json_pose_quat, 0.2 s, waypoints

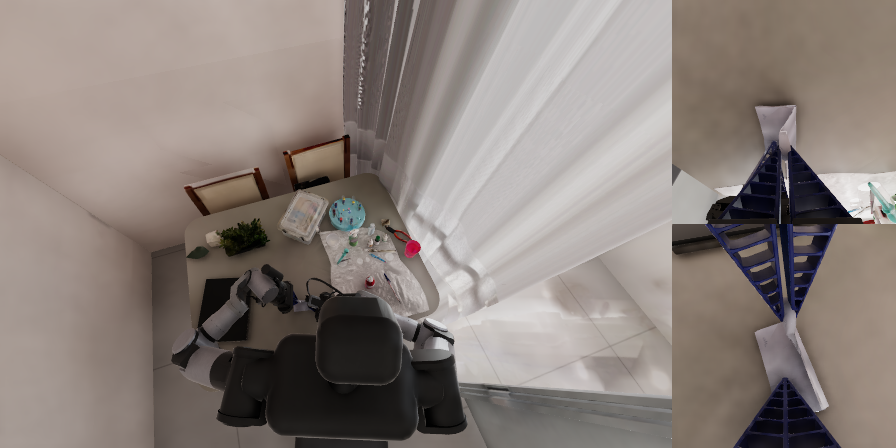R 263 139 10, 13 76 -64, 99 -17 0, 0. L 275 193 55, 2 -26 -97, 100 9 0, 8. Camera 12 9 1239, 47 2 -88, 3 -100 -1
{"right": {"position": [0.263, 0.139, 0.010], "rotation": [0.274, -0.691, -0.584, -0.326], "gripper": 0.000}, "left": {"position": [0.275, 0.193, 0.055], "rotation": [0.096, 0.669, 0.732, -0.090], "gripper": 0.008}}

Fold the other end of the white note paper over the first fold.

{"right": {"position": [0.265, 0.131, 0.011], "rotation": [0.274, -0.691, -0.582, -0.330]}, "left": {"position": [0.271, 0.193, 0.052], "rotation": [0.093, 0.670, 0.731, -0.086], "gripper": 0.000}}
